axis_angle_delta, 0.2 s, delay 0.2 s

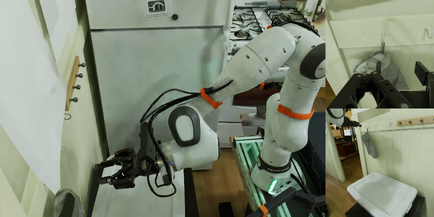R 639 216 700, 97 0 -26, -2 -100 -7, 60. Camera 508 821 1460, -6 -76 -65, -100 8 0

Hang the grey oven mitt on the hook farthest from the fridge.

position: 0.2 0.0 -0.1; rotation: -0.24 0.97 0.09 0.2; gripper: 6.0
